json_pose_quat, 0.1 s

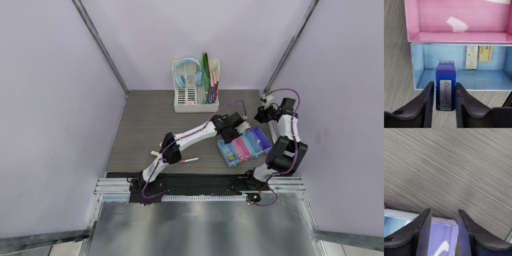R 376 -378 168, 67 41 -62, 50 -86 -2, 29. L 229 -186 147, 17 -48 -86, -93 -37 2, 20. Camera -167 10 966, 50 2 -86, 0 -100 -3
{"right": {"position": [0.376, -0.378, 0.168], "rotation": [0.124, -0.869, -0.230, -0.421], "gripper": 0.029}, "left": {"position": [0.229, -0.186, 0.147], "rotation": [0.154, 0.800, -0.540, 0.213], "gripper": 0.020}}

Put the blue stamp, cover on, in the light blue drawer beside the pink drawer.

{"right": {"position": [0.377, -0.380, 0.168], "rotation": [0.118, -0.869, -0.227, -0.424]}, "left": {"position": [0.224, -0.187, 0.146], "rotation": [0.152, 0.795, -0.547, 0.213], "gripper": 0.000}}
